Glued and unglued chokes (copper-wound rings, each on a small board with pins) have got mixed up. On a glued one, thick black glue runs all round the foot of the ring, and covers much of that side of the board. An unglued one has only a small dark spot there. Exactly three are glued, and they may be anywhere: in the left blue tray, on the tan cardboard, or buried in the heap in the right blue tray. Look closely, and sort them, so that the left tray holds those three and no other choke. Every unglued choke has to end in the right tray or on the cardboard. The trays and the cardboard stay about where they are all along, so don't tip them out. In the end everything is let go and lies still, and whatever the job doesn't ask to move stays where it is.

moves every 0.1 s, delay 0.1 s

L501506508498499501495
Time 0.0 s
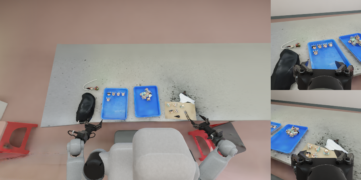C566 R624776313468557575593502538090e590757190 L430778310521558579597498475089e427731167

L502511515496499501495
L505516524493498501489e438490532
L504521530490497502491e401462550
L507529529486498504485
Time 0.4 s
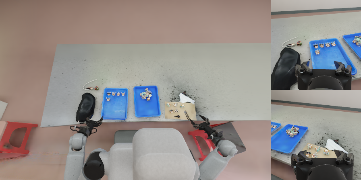C566 R624776313468557575593502538090e590757190 L430782317518562577598497479083e417732173

L506532530485498505489
L506530533485498504484e438471601
L503528535485496504489
L500527536485496505484
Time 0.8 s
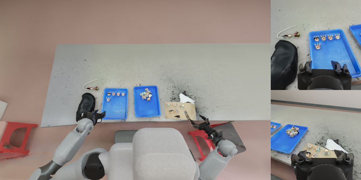C566 R624776313468557575593502538090e590757190 L434793329512577562599497484065e381717209

L502527538485496504489e490490594
L499529541483495505487e498485599
L496532546481494506491e507479607
L493533551480494506495e515470614
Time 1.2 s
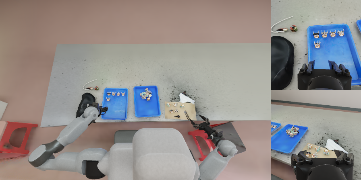C566 R624776313468557575593502538090e590757190 L438804341509588547599496490046e377715242

L490533555480494507500e524462618
L484528556482494509500e529457609
L479523555485494510500e534455597
L476514548491495509500e531462572
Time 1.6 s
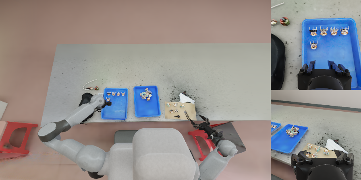C566 R624776313468557575593502538090e590757190 L443816352507596526600495495043e382710271

L480508534496497506500e523475542
L489507512498498502500
L495502503
L497500500
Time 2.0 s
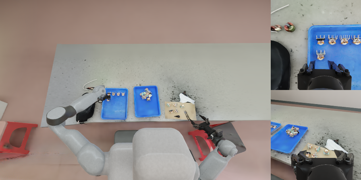C566 R624776313468557575593502538090e590757190 L438819363500598520600501499043e391701289

hold
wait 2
L501511504
L501522507
L500529504
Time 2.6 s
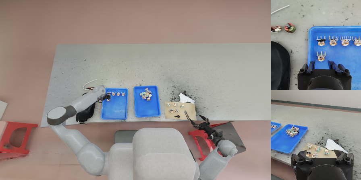C566 R624776313468557575593502538090e590757190 L438822365500598521600500499043e392701290

L498529503e515503516
L498524503e515498517
L496517503
L497509503
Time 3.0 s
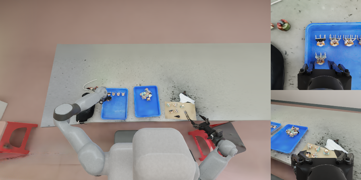C566 R624776313468557575593502538090e590757190 L438832366500598521600500499043e397703295

L499506500
L500503500499501500460e505494507
L500502499499501501460e505493506
L499499502500500501470
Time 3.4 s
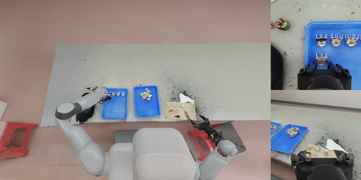C566 R624776313468557575593502538090e590757190 L438834366500598520600500498028e398703297

L500500501500500500474
L500500500500500500474
L500500499500500500474
L500495499
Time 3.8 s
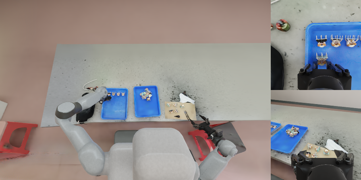C566 R624776313468557575593502538090e590757190 L438834366500598520600501498027e399702297

L499489500
L500481501
L501477501e498478502
L502476501e499476503
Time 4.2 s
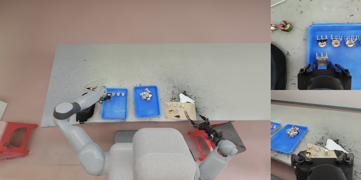C566 R624776313468557575593502538090e590757190 L437829366499598520600501499027e397699296

L500477502
L500487500
L500496500
hold
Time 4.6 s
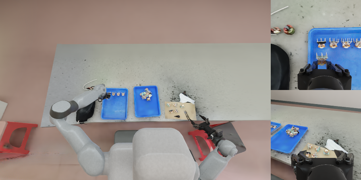C566 R624776313468557575593502538090e590757190 L437822367500598520600501499027e396693297

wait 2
L509497498
L518495497
L532493497
L539492497e514492514
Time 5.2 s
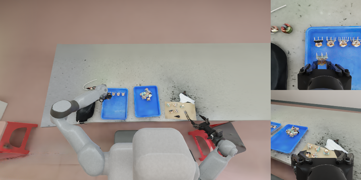C566 R624776313468557575593502538090e590757190 L442821365499598520600501499027e398692298

L550494495e520494518
L553496494
L560499492
L563499491
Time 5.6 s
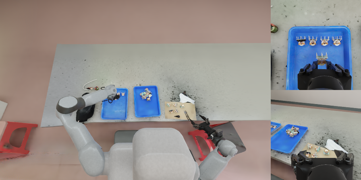C566 R624776313468557575593502538090e590757190 L458819364499598520600501499026e404691304

L565500491
L564500491e530523515
L564500491e531529513
L564501491
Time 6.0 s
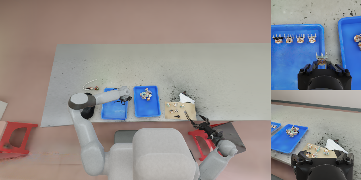C566 R624776313468557575593502538090e590757190 L487819360499598520600502498026e419698312

L561501493
L555501494e535528507
L544509496e529536500
L538519495
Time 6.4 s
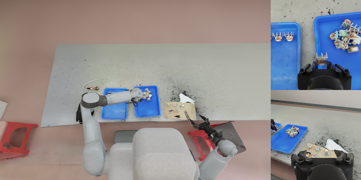C566 R624776313468557575593502538090e590757190 L511820357499598520600501498026e433707317

L520525497
L508526500
L499524501e505525492
L500519500e503524491
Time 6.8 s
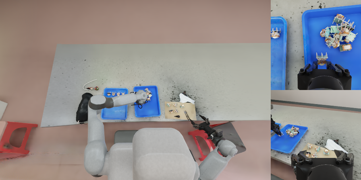C566 R624776313468557575593502538090e590757190 L518829356499598520600501498026e440716316

L501512499
L501506501
L502501501500499500514
L502500500500500500514
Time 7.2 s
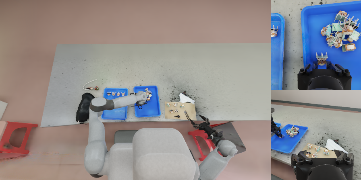C566 R624776313468557575593502538090e590757190 L518833356499598520600501499027e441721314

L501500501500500500512
hold
hold
hold
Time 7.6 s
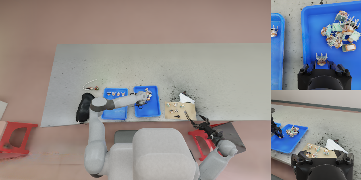C566 R624776313468557575593502538090e590757190 L518834356499598520600501499039e441721314

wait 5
L500490498
L500481496
L495469499
L489463500
L469472510e466491493
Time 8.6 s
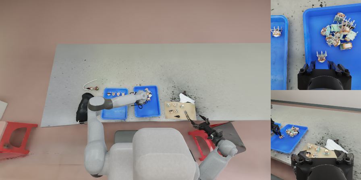C566 R624776313468557575593502538090e590757190 L517825355499598519600501499039e437718314

L453484516501501499500e459494488
L440496519
L441497521500502500500
L439498524
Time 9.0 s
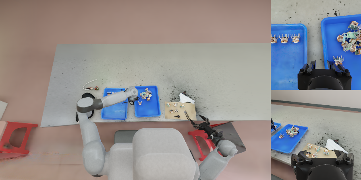C566 R624776313468557575593502538090e590757190 L498819361500598520600500497039e422714310

L436499525501501501500
L439500523
L442500521500500500500
L449499519
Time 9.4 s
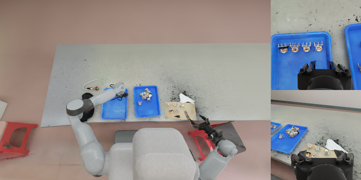C566 R624776313468557575593502538090e590757190 L474819370501598520600500494039e410709305

L452499519501500501500
L461499515e497466507
L462498514e501466508
L469498512
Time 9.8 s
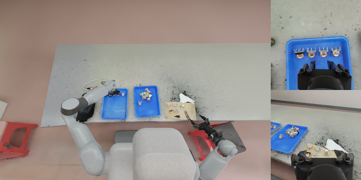C566 R624776313468557575593502538090e590757190 L457819376502598520600499493039e406701304

L477499509
L487500504e502490503
L493500502e503491503
L498499502
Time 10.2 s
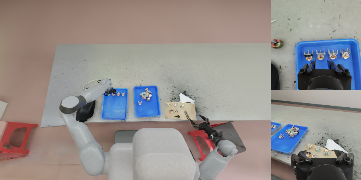C566 R624776313468557575593502538090e590757190 L450819378501598521600500493039e406696305

hold
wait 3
L500510503500501500500
L500521506
L500529504
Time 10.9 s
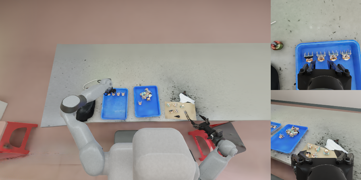C566 R624776313468557575593502538090e590757190 L450821380501598521600500492039e408696306

L498529504e521508512
L499524503e520503512
L496517503
L497510502
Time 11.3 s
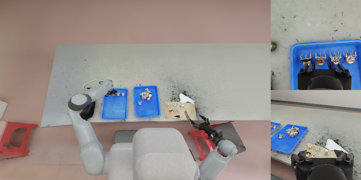C566 R624776313468557575593502538090e590757190 L450831382501598521600500492039e415699310

L499506500
L500502500499500500460e508494505
L501501499499500500460e507494505
L499500501500501501473
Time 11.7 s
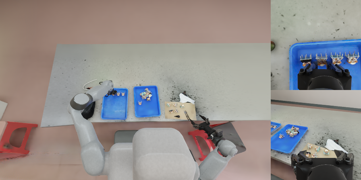C566 R624776313468557575593502538090e590757190 L450834382501598520600500493027e417700311

L499501500500500500474
L500500500500500500474
L500495499
L500489499
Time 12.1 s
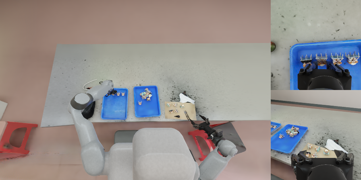C566 R624776313468557575593502538090e590757190 L450833382501598520600501493026e417699312

L499482501
L500478500e499476502
L501476500e501473503
L500477501
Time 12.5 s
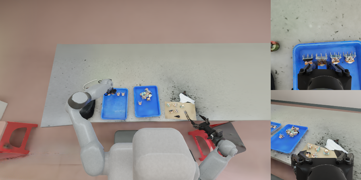C566 R624776313468557575593502538090e590757190 L450826382501598520600500493026e416693312

L501487500
L499496499
L499501498
hold
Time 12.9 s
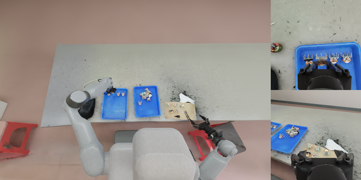C566 R624776313468557575593502538090e590757190 L450822382501598520600500493026e416688312

hold
L507498494
L515495490
L527493486
L533493483e508487504
L544495476e511490506
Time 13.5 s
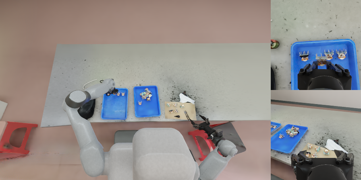C566 R624776313468557575593502538090e590757190 L454820379500598520600501493026e416687312

L547497472
L553499467
L556499467
L558499466e511517505
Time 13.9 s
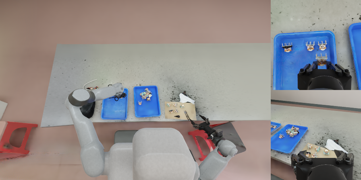C566 R624776313468557575593502538090e590757190 L475819367500598520600501494026e421685314

L557500465e510525504
L558501464
L559500465
L553501468e519531504
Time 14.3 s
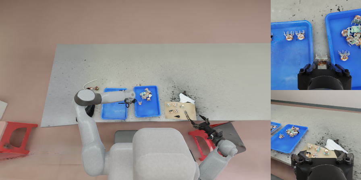C566 R624776313468557575593502538090e590757190 L498819354500598520600501493026e427692317

L548502470e515540500
L541511474
L536517479
L517524489e511536494
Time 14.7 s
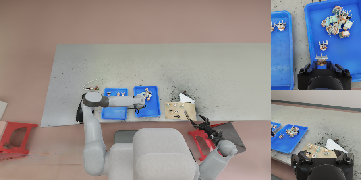C566 R624776313468557575593502538090e590757190 L516822343501598520600500492026e435704318

L506527496e503538490
L501525497
L502518500
L502510501
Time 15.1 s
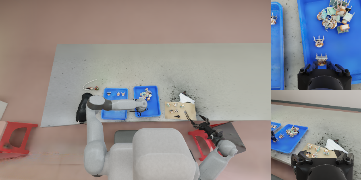C566 R624776313468557575593502538090e590757190 L519831341501598520600501493026e438715316

L500507499e499513495
L501503500500500500514e498511495
L500502498499499500514
L500499501500500500512
